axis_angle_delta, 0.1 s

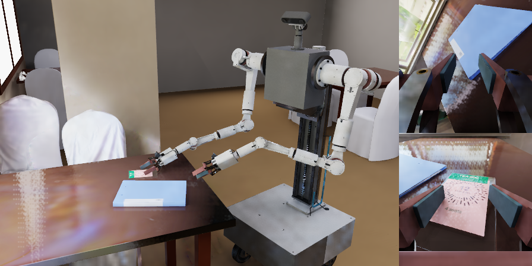R 771 -374 16, 91 -18 -36, -19 -98 0, 65. L 697 12 124, 70 -52 -49, -68 -29 -67, 34. Base. Camera 1575 1203 864, -56 -75 -34, -80 60 0

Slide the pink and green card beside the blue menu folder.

right position: 0.2 0.1 0.0; rotation: -0.09 -0.04 -0.99 0.9; gripper: 6.5
left position: 0.0 0.0 0.0; rotation: -0.19 -0.78 0.60 0.1; gripper: 3.4
base: 0.0 0.0 0.0
